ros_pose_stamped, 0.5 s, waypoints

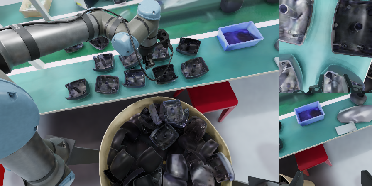R 373 -527 446, 51 3 -86, 1 -100 -4, 87. L 497 105 117, -3 7 -100, -83 -55 -1, 32. Camera 76 -7 766, 37 16 -91, 19 -98 -10
right_pose: {position: {x: 0.3734, y: -0.5268, z: 0.4462}, orientation: {x: -0.965, y: 0.002, z: -0.262, w: 0.018}}
right_gripper: {position: 0.0874}
left_pose: {position: {x: 0.4974, y: 0.1052, z: 0.1166}, orientation: {x: -0.880, y: 0.473, z: 0.027, w: 0.023}}
left_gripper: {position: 0.0320}

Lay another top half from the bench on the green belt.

left_pose: {position: {x: 0.4649, y: -0.0199, z: 0.1145}, orientation: {x: -0.869, y: 0.494, z: 0.026, w: 0.023}}
left_gripper: {position: 0.0323}
